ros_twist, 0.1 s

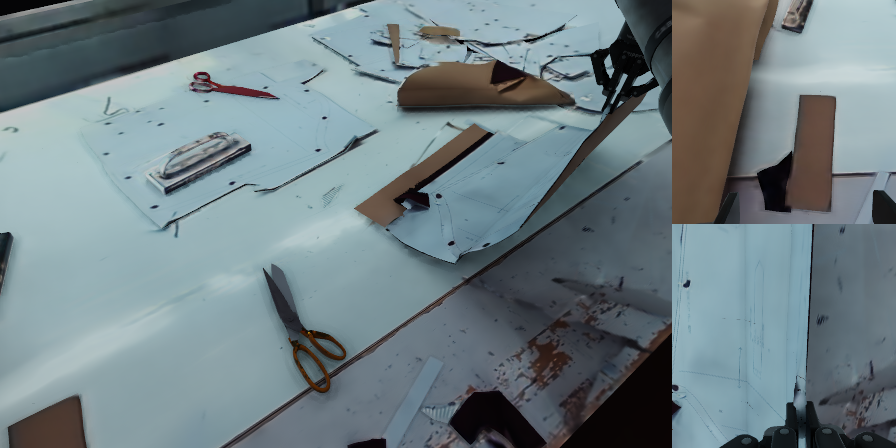R 422 -805 294, -2 11 -99, -98 -21 -1, 9. L 373 307 420, 48 2 -88, -2 -100 -3, 88. Camera 105 53 755, 57 -42 -71, -60 -80 0

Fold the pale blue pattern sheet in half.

right_twist: {linear: {x: 0.131, y: -0.016, z: -0.068}, angular: {x: -0.04, y: -0.02, z: -0.02}}
right_gripper: {position: 0.000}
left_twist: {linear: {x: 0.000, y: 0.000, z: 0.000}, angular: {x: 0.00, y: 0.00, z: 0.00}}
left_gripper: {position: 0.088}
